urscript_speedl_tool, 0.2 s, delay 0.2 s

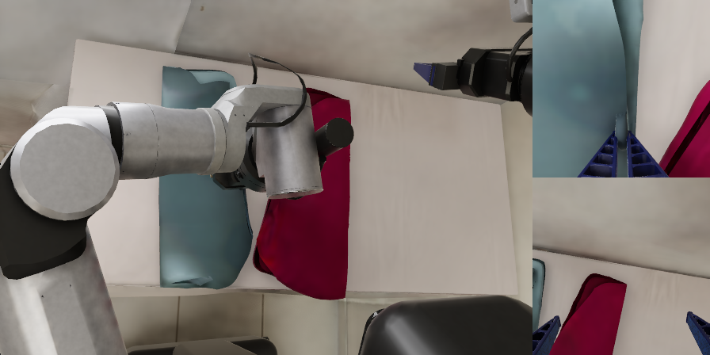R 417 517 304, -13 82 56, 98 3 18, 103. L 186 786 185, 4 99 11, 99 -5 13, 10. Camera 840, 27 93 23, 96 -28 0

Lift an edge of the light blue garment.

speedl(in_tool([0.000, 0.000, 0.000, 0.00, 0.00, 0.00]), a=5) # right
rq_move(0) # right
speedl(in_tool([0.007, -0.003, -0.047, -0.09, -0.01, 0.03]), a=5) # left
rq_move(255) # left
